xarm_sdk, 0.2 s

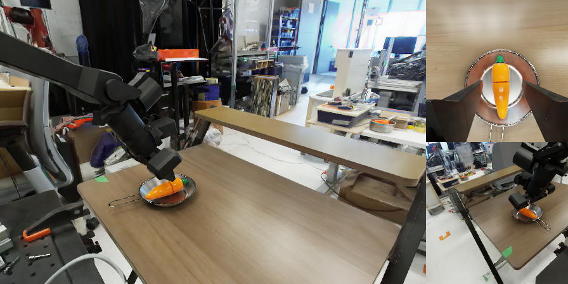R 538 144 64, 49 -3 -87, -3 -100 2, 55. Camera 290 -321 349, 60 70 -37, 76 -65 0
arm.set_servo_cartesian([538.4, 144.1, 63.5, 178.9, -29.1, -1.2])
arm.set_gripper_position(544)

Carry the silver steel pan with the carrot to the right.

arm.set_servo_cartesian([528.1, 147.8, 63.5, 178.6, -29.5, -2.0])
arm.set_gripper_position(547)
